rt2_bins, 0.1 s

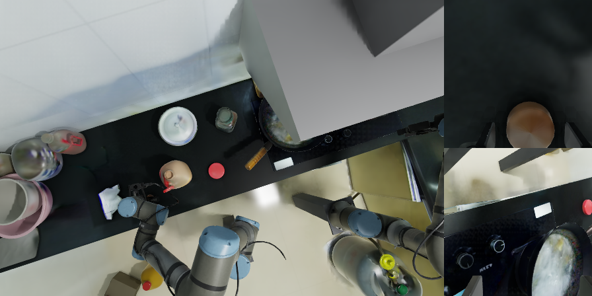R 338 -491 356, 3 63 -78, 22 75 62, 88. L 389 644 25, 0 0 -100, -12 -99 -1, 66. Camera 415 233 1330, 9 -3 -100, -30 -95 0

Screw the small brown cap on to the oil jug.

0 128 128 128 128 128 128 0 128 128 127 128 128 128 61
